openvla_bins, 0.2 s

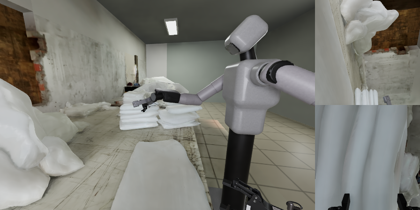R -145 13 1139, -53 29 79, -27 -95 17, 69. L 184 243 341, -81 -11 57, 3 -99 -15, 70. Camera 426, 0 -98 -20

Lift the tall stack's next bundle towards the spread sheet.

128 130 131 118 130 120 255 128 132 127 136 127 124 255
